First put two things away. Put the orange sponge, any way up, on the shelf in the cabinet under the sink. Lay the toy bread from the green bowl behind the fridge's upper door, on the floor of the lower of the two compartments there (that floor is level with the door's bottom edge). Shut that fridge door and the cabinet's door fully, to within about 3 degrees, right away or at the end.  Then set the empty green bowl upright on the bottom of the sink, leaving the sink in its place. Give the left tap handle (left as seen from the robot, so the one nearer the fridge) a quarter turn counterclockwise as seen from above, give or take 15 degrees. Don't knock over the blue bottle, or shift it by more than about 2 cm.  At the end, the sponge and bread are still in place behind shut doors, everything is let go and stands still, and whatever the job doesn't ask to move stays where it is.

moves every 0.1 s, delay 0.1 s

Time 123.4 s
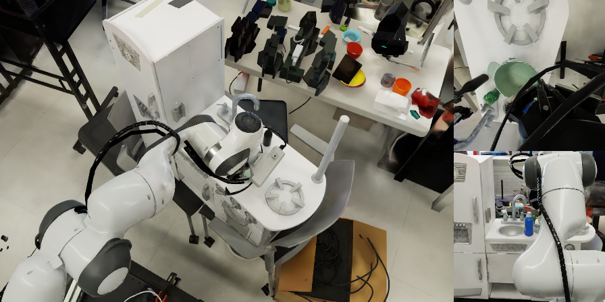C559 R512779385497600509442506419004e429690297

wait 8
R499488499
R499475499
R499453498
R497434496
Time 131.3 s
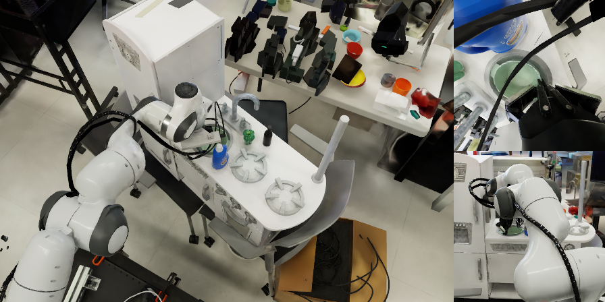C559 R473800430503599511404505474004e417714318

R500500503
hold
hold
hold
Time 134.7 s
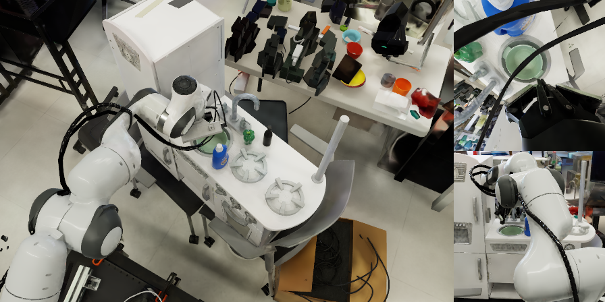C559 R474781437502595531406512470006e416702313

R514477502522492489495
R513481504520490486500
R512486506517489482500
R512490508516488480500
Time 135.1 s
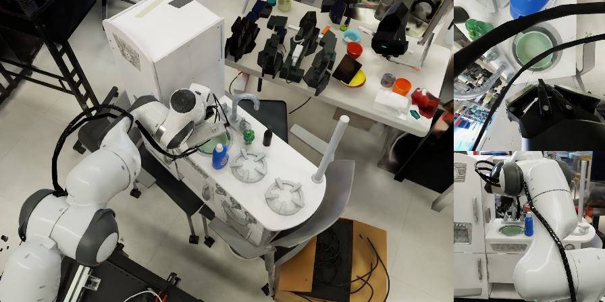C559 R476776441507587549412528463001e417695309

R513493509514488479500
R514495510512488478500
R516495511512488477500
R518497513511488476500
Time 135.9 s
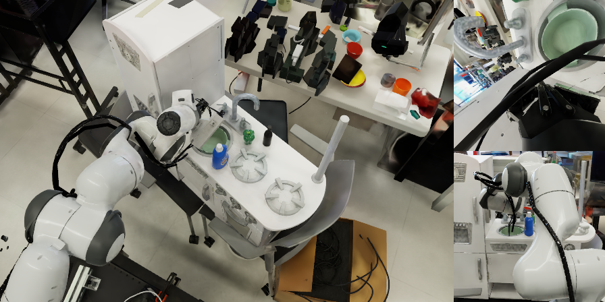C559 R477778451519570569442565450001e420699310

R518494511509493483500
R517492512509493483500
R517492510508496487500
R518493509508496488500
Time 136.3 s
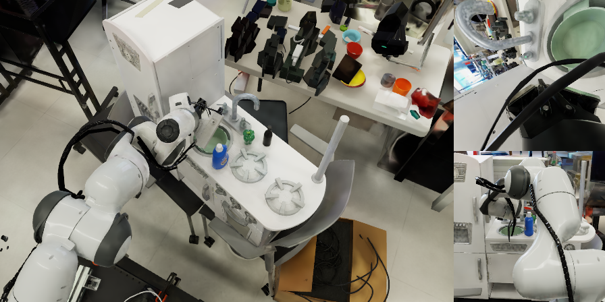C559 R477778453521565573454572449001e422702310

R517492510509496488500
R517491511509495487500
R517492511510495486500
R517493509509497489500
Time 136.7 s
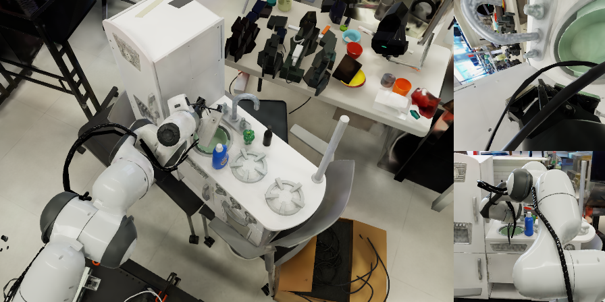C559 R478778456521560577465578449001e425706311

R516493506507499492500
R515492503506500494500
R514489502506501495500
R512489502506501495500
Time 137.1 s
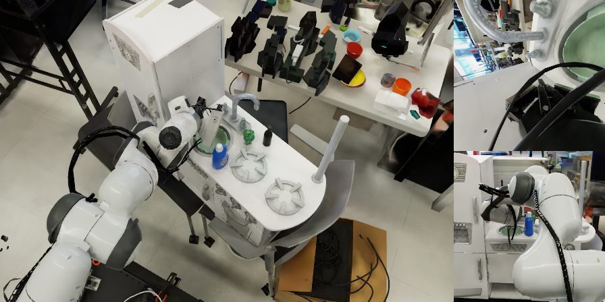C559 R479779457522558578469580449001e426709311

R512490501506501495500
R511493500504501496500
R508496500503501498500
R504497500
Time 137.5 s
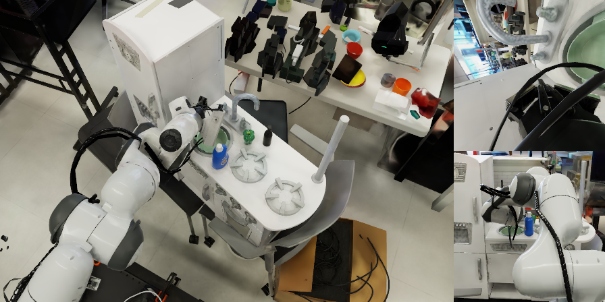C559 R482777457524554580471583452001e427709311

R500498501
R498499501
hold
hold
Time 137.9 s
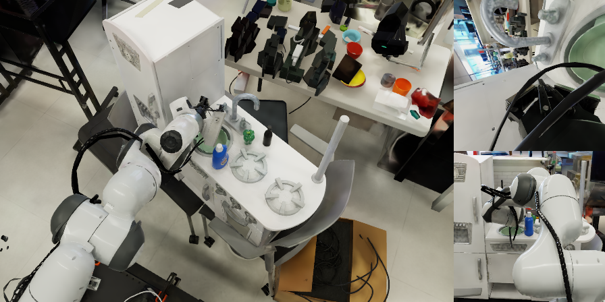C559 R482777458525553581471584454001e428710311

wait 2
R503505509
R506511518
R509516526
R510520530
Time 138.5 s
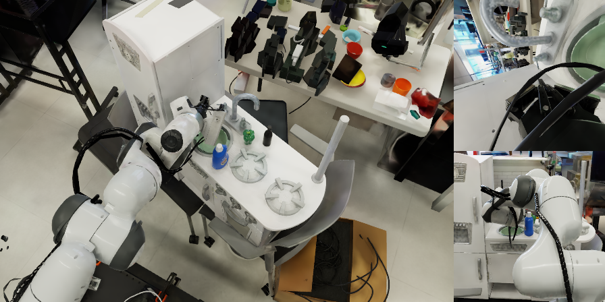C559 R483778460524553581471584454001e427715313

R512518529
R512516527
R514510518499501499500
R515506510498502499500
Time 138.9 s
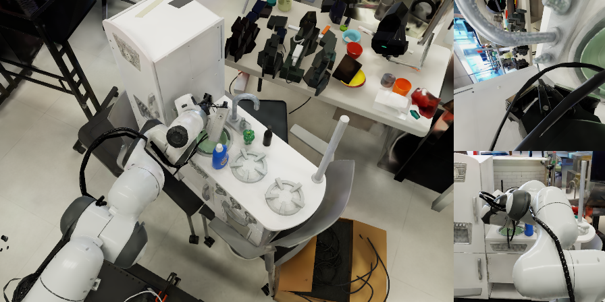C559 R486783467524553581471584454001e426726316

R514503501497503499500
R513501495495504500500
R508500490493506501500
R508500484492507501500
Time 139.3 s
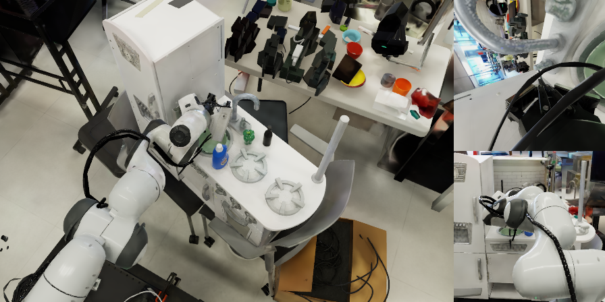C559 R489784467528554580472584453001e424730318

R507498480490509501500
R506498476489509502500
R505498478491508503500
R506499478491507504500
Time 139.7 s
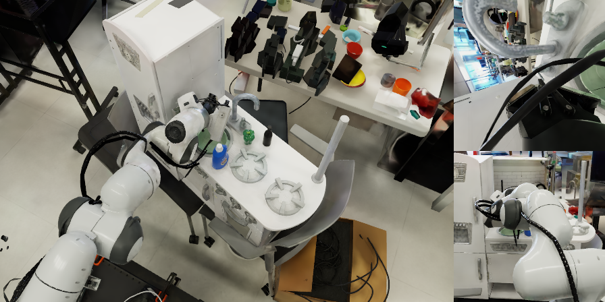C559 R491784465533556576472582451001e422728318

R507501478492507505500
R508502478492508505500
R506501480493507504500
R505501482493507504500
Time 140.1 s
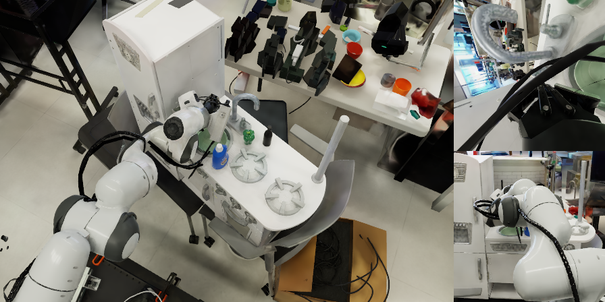C559 R493783462537560571470580448001e421724319

R505501482493507505500
R506500482493507505500
R505500484495506505500
R504499485496505504500
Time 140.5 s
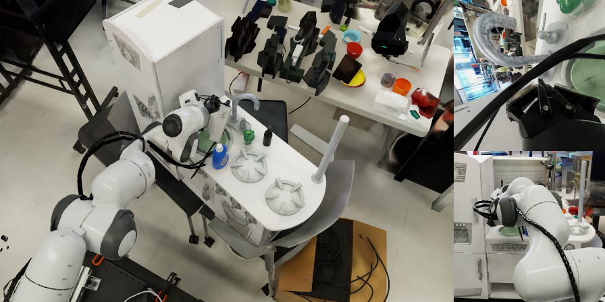C559 R494784460539562568468578447001e420722319

R502500486496504504500
R501500487496504504500
R500500488497504505500
R500500488497504505500
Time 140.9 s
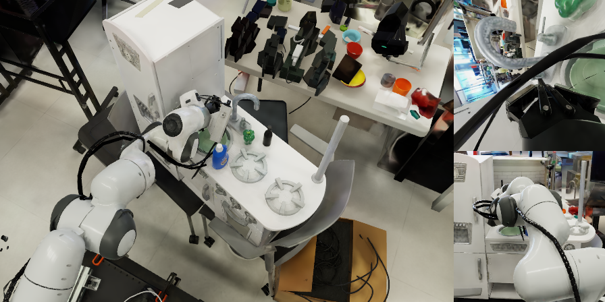C559 R495784459539563567467578446001e419721319

R500500489497503504500
R499502491497502503500
R499504494
R498505497
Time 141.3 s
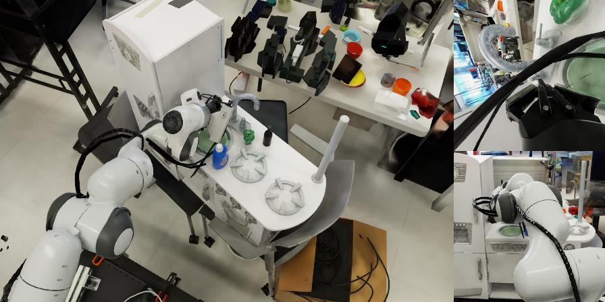C559 R495782457539565565464576446001e419718318

R499505499
R500503501
R500501502
R501499503
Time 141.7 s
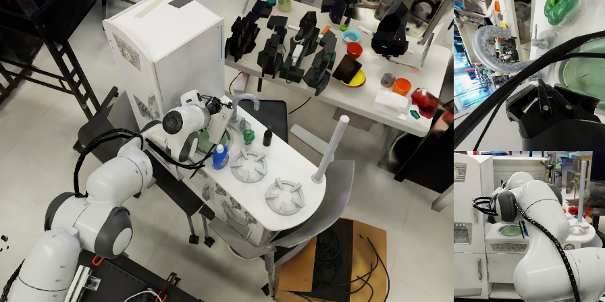C559 R495784456538567564462574445001e418717318

R501499503
R501499503
R501499503
R501499503
R501499503
R501499503
R501499503
R501499502
R501500502
R501501502
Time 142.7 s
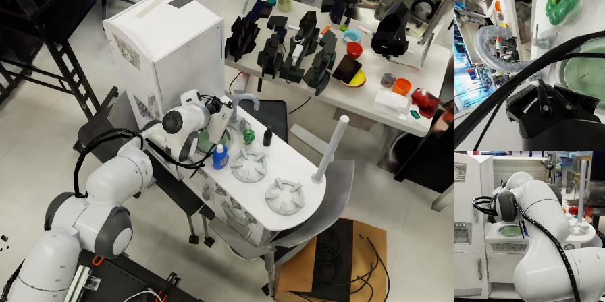C559 R495783456539566564463575445001e418717318

R501501501
hold
hold
hold
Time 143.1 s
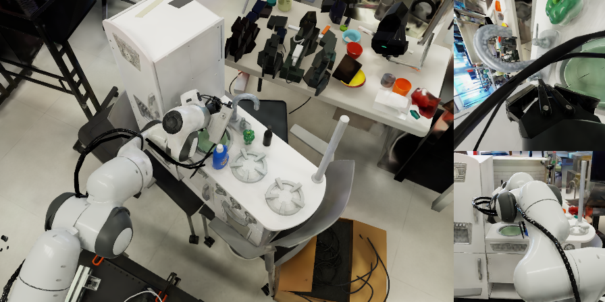C559 R495784457539566564463575445001e419718318

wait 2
R502500499
R504500498
R504500498
R503500499
hold
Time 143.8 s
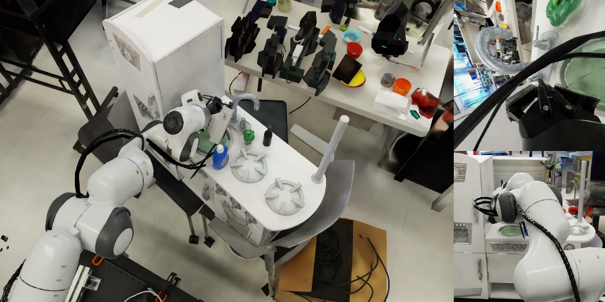C559 R496783456539566564463575445001e419718318

hold
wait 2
R492498503
R486495506
R478482502
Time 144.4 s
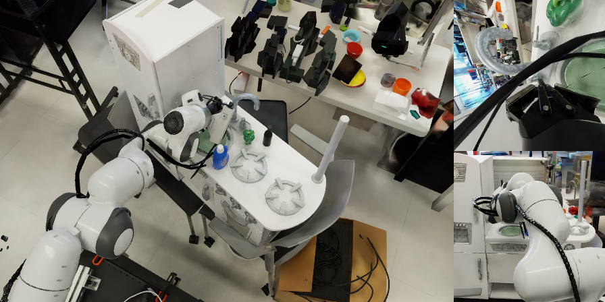C559 R496783457539566564463575445001e419718318

R472470496500501501500
R474465487501508507500
R477465476501514513500
R482470468501518517500
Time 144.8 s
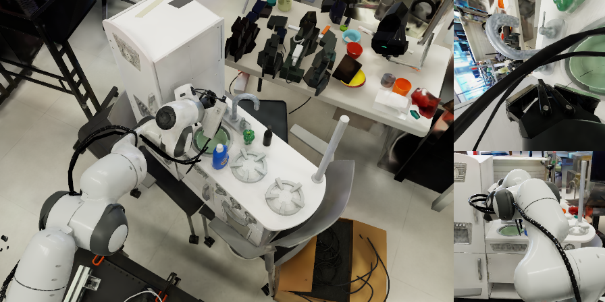C559 R489776460538564567461577449001e415714318

R485477463500520520500
R486481461499521522500
R486483461499522522500
R485483462500522523500
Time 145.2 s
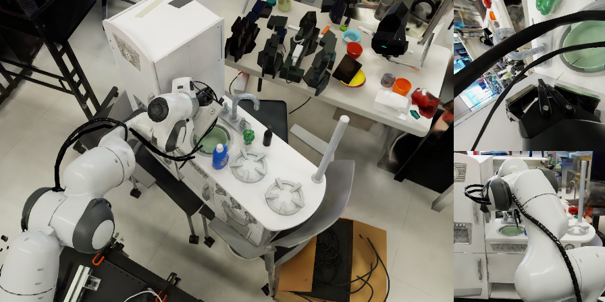C559 R486767455538568563439569462001e410702316

R484483462500522523500
R484483462501522523500
R484482462501522522500
R484482462501522522500
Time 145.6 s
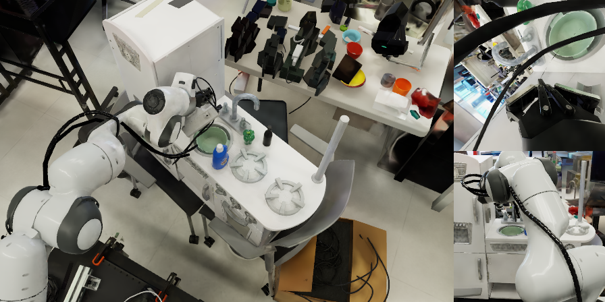C559 R483761450536572559420557479001e406695313

R484482462501522523500
R486488467499516517500
R490495472498510512500
R492500477497506508500
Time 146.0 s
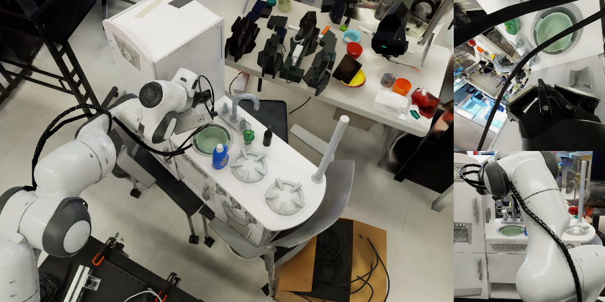C559 R481755446533576556411544493001e404689310

R494504480497504506500
R494504482497504505500
R494503482497503504500
R494501484497502503500
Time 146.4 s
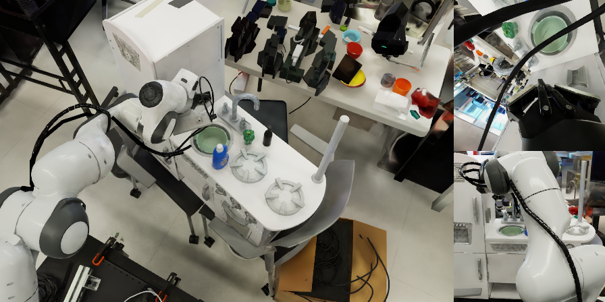C559 R480756444533577554409542495001e403687309

R495501488498502502500
R497501492
R499502496
R501503500
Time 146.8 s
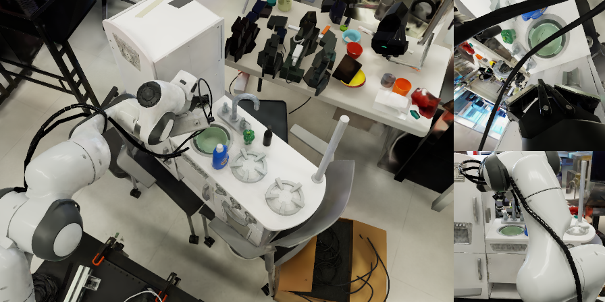C559 R479756440532579552408540496001e402685307

R502502502
R502501503
R502500503
R502500503
R502500503
R502500503
R502500503
R502500503
R502500503501499500540
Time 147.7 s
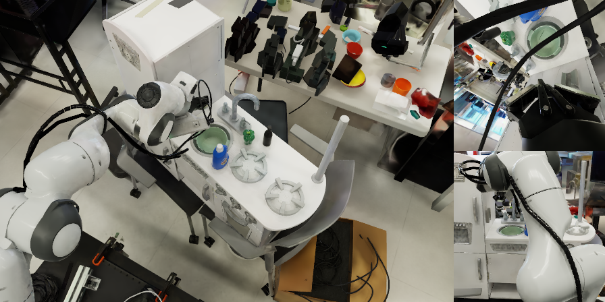C559 R479756440532579552408539496001e402685307

R502500503501499500540
R502500503501499500540
R502500503501499500540
R501499504501499500540
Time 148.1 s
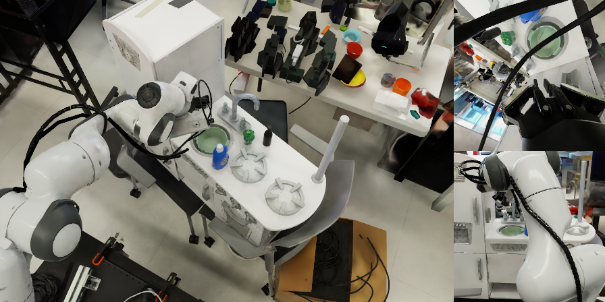C559 R479756440532579552408539496033e402685307

R501499504501499500540
R500499503500499500540
R500499502500499499536
R500500501500500500527
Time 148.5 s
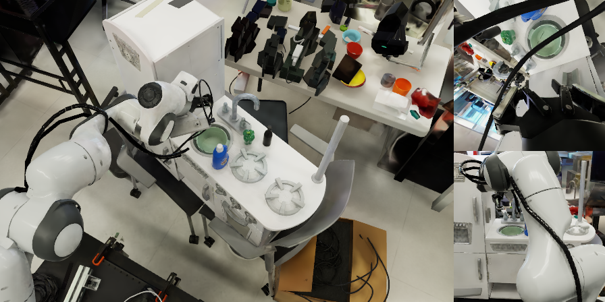C559 R479756440531579553408539496072e402685307

R500500500500500500516
R500500500500500500507
hold
hold
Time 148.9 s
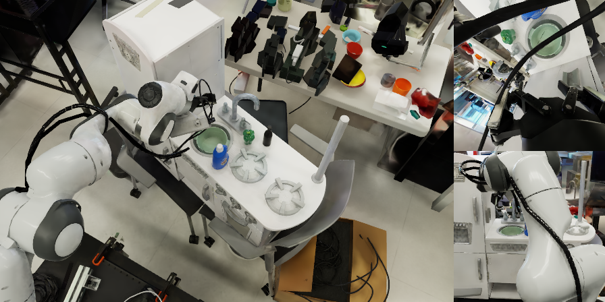C559 R479756441531579553408539496089e402685308

hold
hold
hold
hold
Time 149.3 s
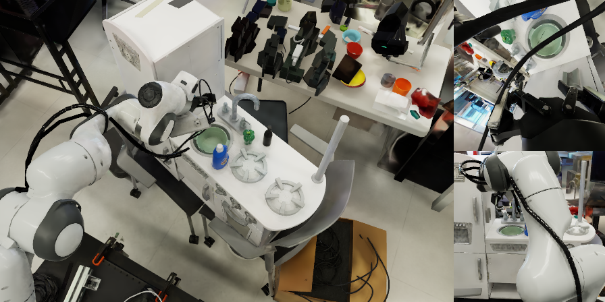C559 R479756441531579553408539496089e402685308

hold
hold
hold
hold
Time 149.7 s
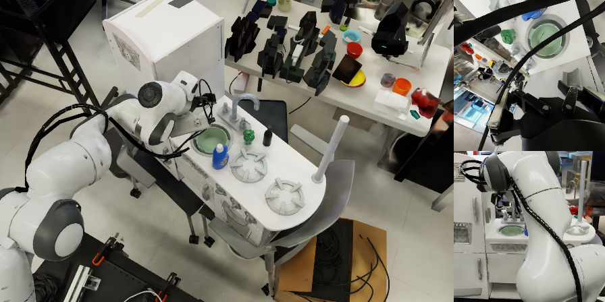C559 R479756441531579553408539496089e402685308

hold
hold
hold
hold
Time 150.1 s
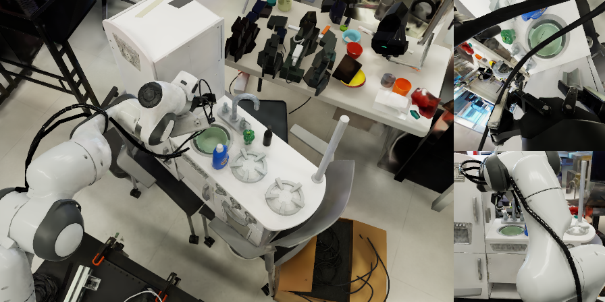C559 R479756441531579553408539496089e402685308

done
